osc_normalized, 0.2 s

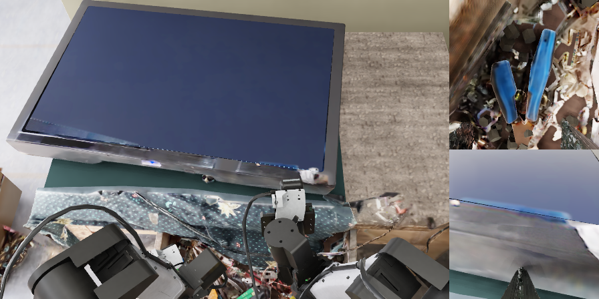R 387 -76 76, 96 4 -27, 6 -100 6, 0. L 225 149 -108, 27 14 -95, 48 -88 1, 65. Camera 11 -10 873, 51 6 -86, 4 -100 -5

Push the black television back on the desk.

[0.102, -0.037, -0.013, -0.004, 0.004, -0.001, 1.00, -0.004, 0.003, 0.000, 0.000, 0.000, 0.000, -0.36]
